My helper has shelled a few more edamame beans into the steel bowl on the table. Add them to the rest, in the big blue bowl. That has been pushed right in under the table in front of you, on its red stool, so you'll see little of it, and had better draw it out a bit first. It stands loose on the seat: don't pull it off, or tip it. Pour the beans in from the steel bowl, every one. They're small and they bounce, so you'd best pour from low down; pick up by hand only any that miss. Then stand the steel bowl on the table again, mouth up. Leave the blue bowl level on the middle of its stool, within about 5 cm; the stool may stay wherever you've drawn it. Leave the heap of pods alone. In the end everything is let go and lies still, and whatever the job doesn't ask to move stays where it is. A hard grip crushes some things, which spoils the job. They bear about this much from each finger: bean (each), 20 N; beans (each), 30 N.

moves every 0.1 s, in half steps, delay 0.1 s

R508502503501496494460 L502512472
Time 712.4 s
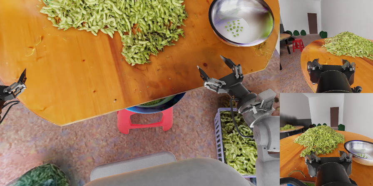C571 R554682348456527585589503545088e596691198 L392685343507530595600500493088e391688183

R515502506500494488460 L501524446498502500500
R523506507500494484469e559452508 L501532432494502501500e502446420
R514506504499496490488e554450501 L496518453e487442442
R514510504497496490500 L500522452
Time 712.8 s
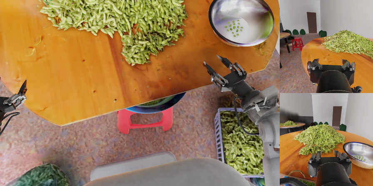C571 R557682349454530584587496549048e603686200 L392689333508531595600500492088e393683173

R515506506500494488500 L500526439498502500500
R521504507500494486500e547452510 L501532430496502499500e527458431
R516504504499496490500e542450503 L496520455e510460455
R516506504499496490500 L502522454496502501500
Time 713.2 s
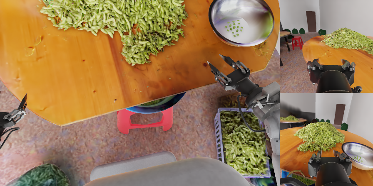C571 R559682350454533582585490552047e610679201 L392693323508532594600500491088e396676162

R517506506500494488500 L502524442496504499500
R521504507500494486500e535458513 L499530431
R516504504499496490500e529460508 L496520455
R516506504499496490500 L502524456496500501500
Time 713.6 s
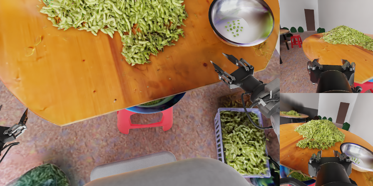C571 R562683351453537580581483556047e617671203 L392698311510535593599499489088e403670152

R517506506500494486500 L507528446496502501500
R521504509500492484500 L508536439494502501500
R523504509500492484500e526458516 L515544447494500501500
R525506509500492484500e526458514 L524552457494500501500
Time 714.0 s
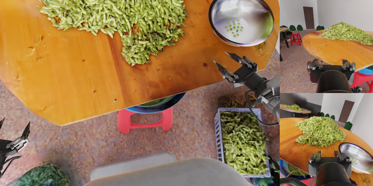C571 R565684352453541578577476559047e620666205 L394703302511537592599500488088e410666146

R521506507500494486500 L529552463494502499500
R521506507500494486500 L534554474492500499500
R519504507500494486500 L539560481492500499500
R523504507500494486500 L546560484492500499500
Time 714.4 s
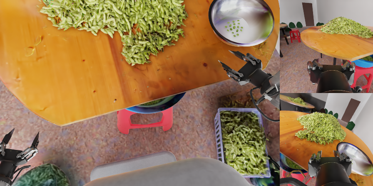C571 R570684353454547575570467563047e625659209 L399715295511542590599501488088e415663141

R514504504499496490500 L530538490
R515504506499496490500e511478509 L531538492494500499500
R517504506500494488500 L536550491494500501500
R521504509500494486500 L546558488494500499500
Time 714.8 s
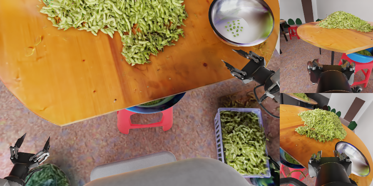C571 R573685354455551573564461566047e627656211 L406724292510546588599501488088e417663141

R514504504501496490500 L529540492
R514502504501494490500 L529540492494498497500
R518504504500494488500 L533552492494498501500
R521502509500494486500 L544562490492500499500
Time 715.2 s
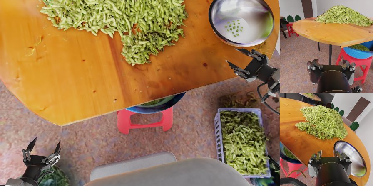C571 R576686355456554572558456569047e628653213 L413734290509549587599501489088e419665141

R513504506499496492500 L529540492
R515504506499496490500 L527540491496500499500
R517504506500494486500 L534550490494498501500
R519502509500492486500 L544562488492498499500
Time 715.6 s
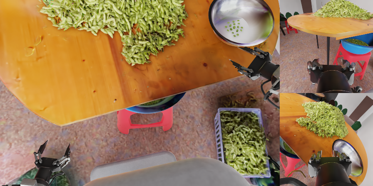C571 R579686357458558570551452571047e630650215 L419743288509553585599500489088e420668142

R514502504501496492500 L529540494
R515502506501496490500 L531540498494500499500
R517504506500494486500 L536550503494500501500
R521504509500492486500 L546560502494500501500
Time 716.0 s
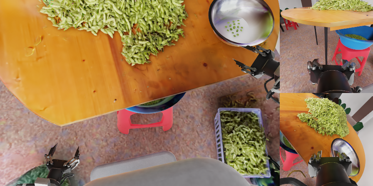C571 R582687358460561568544447573047e631648217 L426753287509556582599500490088e423671143

R514504504499496492500 L528538500
R516504504499498490500 L529534508494500499500
R517504506500494486500 L536546517494498499500
R519502509500492486500 L547554522494498499500
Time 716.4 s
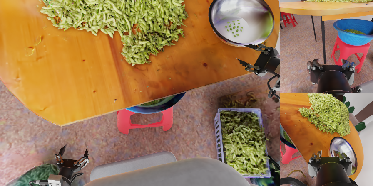C571 R585687359463564567537444574047e632646220 L433762288508560580599500490088e425677146

R513502506499496492500 L530534514
R514502504501496492500 L530530520496500499500
R518504504500494488500 L535542529
R521504507500494486500 L548548535494500499500
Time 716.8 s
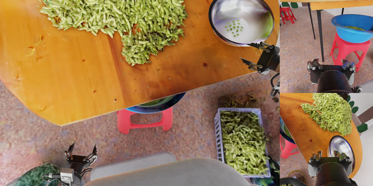C571 R587688360465567566530442575047e632645222 L439769291507562578600500491088e428684150

R511500506501496490500 L529534522
R514504504499496490500 L531530524498500500500
R515504506500492488500 L535542529496500501500
R519502509500492486500 L548550533494500499500e506544547
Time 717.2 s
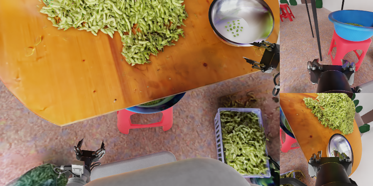C571 R591688361468570564521439577047e633643224 L447778297507565576600500491088e432692157

R515502506499496490500 L529532524e491528535
R513502506501496490500 L533534523496500501500
R518504504500494488500 L537544527494500501500
R519504507500494486500 L550548535494500499500e509538554
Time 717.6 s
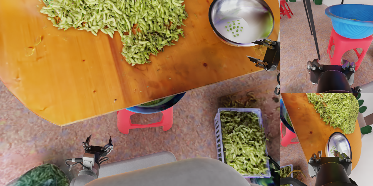C571 R594689362472572563512438577047e634642226 L454785302506568573600500491088e434699164

R513502506501496490500 L527532524e489524541
R512504504499496492500 L531532522496502501500
R517504506500494488500 L537544527494500501500
R519502509500492486500 L548550535494500499500
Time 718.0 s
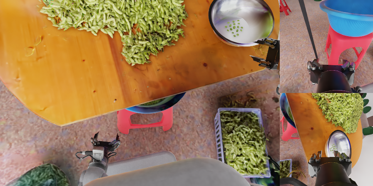C571 R597689363475574562504437577047e634640228 L461793307506570571600500492088e435705173

R512502504499496490500 L531534522e490520545
R513502506499496490500 L527534522496500501500e481520550
R516504504500494488500 L535542529494502503500
R519504507500494488500 L546546534494500501500
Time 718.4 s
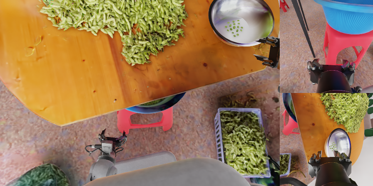C571 R599690364479576561497437578047e634639230 L467800312505572569600500492088e436709181

R514504504499496492500 L529532524
R511502506501496492500 L524528517496500501500e486512545
R512502504501496492500 L520528517e476512547
R510502503499496492500 L522522519
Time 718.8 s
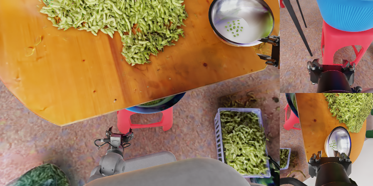C571 R603690365482578560489437577047e635638231 L475808317505575566600500493088e439713191

R508500503499496494500 L517520512498502500500
R506500503 L513516510
R506502503501500496500 L511514509498500500500e482504532
R506502503 L511512508e477504535
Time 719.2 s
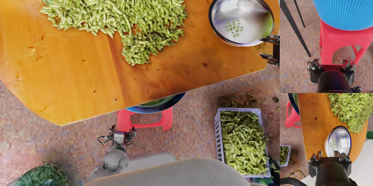C571 R604691366484578560485438577047e635638232 L478811319505576565600499493088e439714197

R502502502501498496500 L507510511497502504500
R504502501 L507510509
R504500501501498496500 L511510508
L505508505e481500522
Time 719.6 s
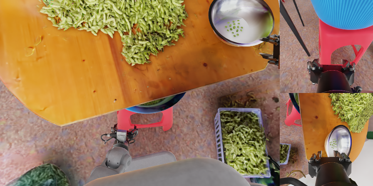C571 R605691366485579560483438577047e635638232 L480813321505577564600500492088e437715202

Le477500519
L496500503
hold
hold
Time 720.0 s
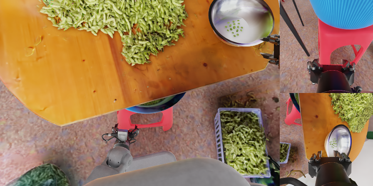C571 R605691366486579560482438576047e635638232 L481814321505577564600500492088e435715204

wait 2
R496516514 L491514519
R497530526 L485528540500498500500
R499536526 L487536551
R503534525 L492540549e503502569
R499532522 L494544546e502500575
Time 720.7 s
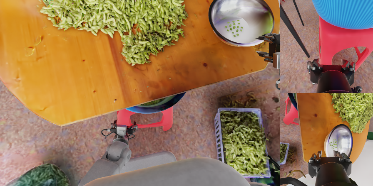C571 R604696371486578560481438576047e635635237 L479820329505576564600500493088e437716212

R499532520 L494544548
R501520510 L501528526
R503518510 L499524522
R502518514 L501528526
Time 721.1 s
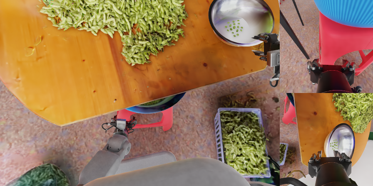C571 R603700374486579560481438576047e635634241 L478827336504576564600500493088e438716224

R500520512 L500526530e507492557
R501512506 L498516516e495492542
R501510504 L498512514
R501510506 L498514514
